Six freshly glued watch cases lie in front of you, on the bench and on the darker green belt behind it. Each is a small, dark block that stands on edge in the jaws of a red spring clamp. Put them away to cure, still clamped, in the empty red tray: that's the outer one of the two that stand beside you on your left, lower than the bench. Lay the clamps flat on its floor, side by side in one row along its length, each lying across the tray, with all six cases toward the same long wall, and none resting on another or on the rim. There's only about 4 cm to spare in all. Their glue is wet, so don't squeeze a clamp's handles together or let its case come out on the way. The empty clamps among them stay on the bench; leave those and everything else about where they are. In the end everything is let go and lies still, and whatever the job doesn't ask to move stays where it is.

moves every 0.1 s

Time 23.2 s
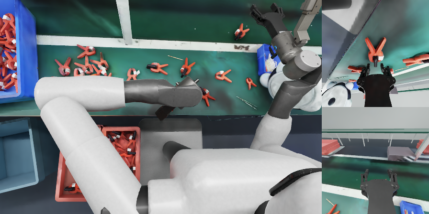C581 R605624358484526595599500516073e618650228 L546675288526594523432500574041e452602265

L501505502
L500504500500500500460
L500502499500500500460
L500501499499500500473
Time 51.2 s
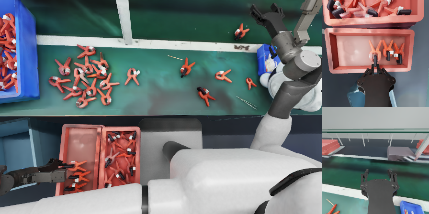C581 R605624358484526595599500516073e618650228 L410710204535594499498500400010e422577203

L498504495
L498504495500500501491
L499503496
L501501497
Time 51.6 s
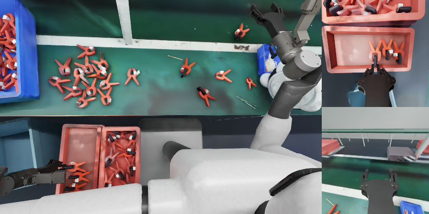C581 R605624358484526595599500516073e618650228 L410711202534594500498501400010e422578204

hold
Le500500505
Le500500505
L501501499
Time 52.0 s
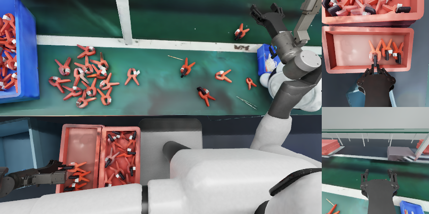C581 R605624358484526595599500516073e618650228 L410711202534594499497500400010e422578205

hold
hold
hold
hold
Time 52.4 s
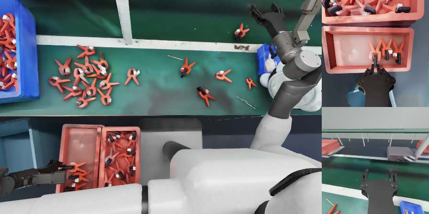C581 R605624358484526595599500516073e618650228 L410711202534594499498500400010e422578205

hold
hold
hold
L501507499
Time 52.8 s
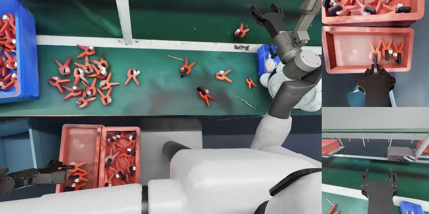C581 R605624358484526595599500516073e618650228 L410712202534594500498501400010e422578206

L501512498
L501512496499499500491
L500506496
L500505497
